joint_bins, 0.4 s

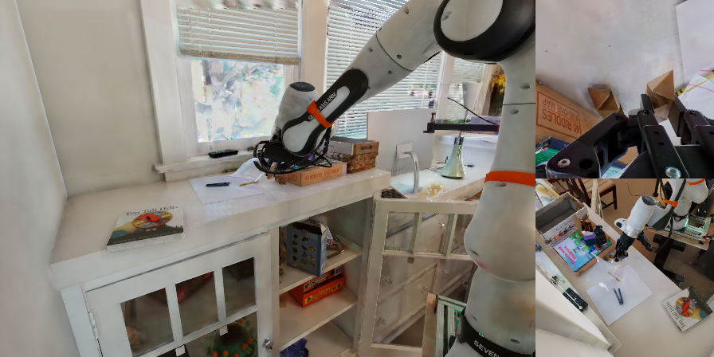R joints -25 4 7 -125 -18 161 50, 641 -210 443, 49 -24 -84, 75 61 26, 20. Camera 129 540 697, 55 -78 -29, -82 -57 -2

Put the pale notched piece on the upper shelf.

130 117 129 128 137 117 121 0
